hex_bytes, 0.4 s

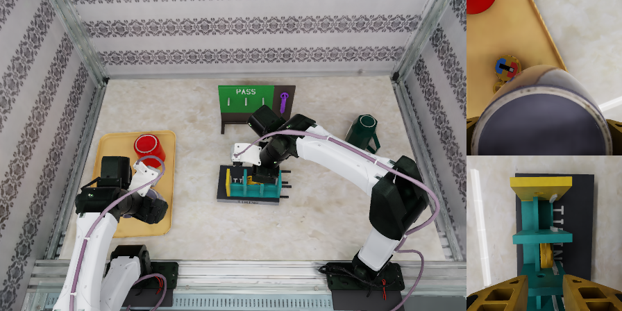R 39 819 437, -35 94 7, 7 -5 100, 25. L -263 831 353, 13 92 38, 91 4 -41, 82. Camera 963, -3 86 51, 100 3 0

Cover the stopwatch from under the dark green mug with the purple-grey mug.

8008057FF800800800BDC77380882D8058037B6313
